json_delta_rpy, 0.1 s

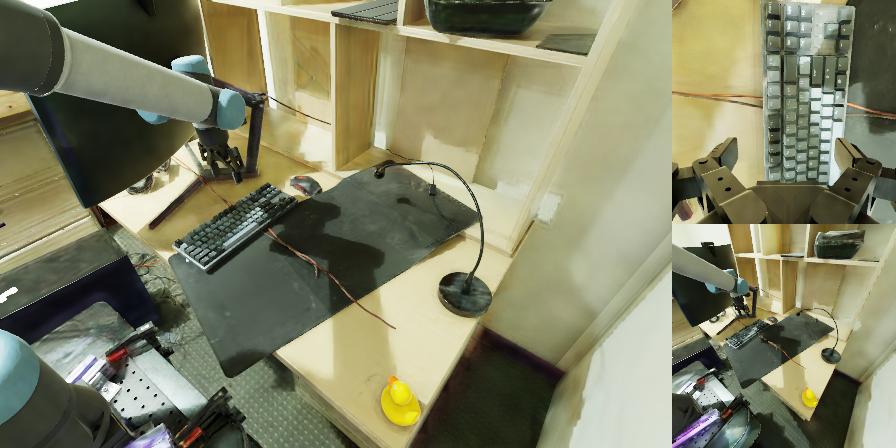R 575 252 140, 1 -12 -99, 2 -99 12, 85. Camera 106 -467 668, 61 45 -65, 60 -80 0

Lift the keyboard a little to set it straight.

{"arm": {"position": {"x": 26.7, "y": -2.2, "z": -15.6}, "rotation": {"roll": -1.4, "pitch": 0.1, "yaw": 0.0}, "grip": 1.00}}
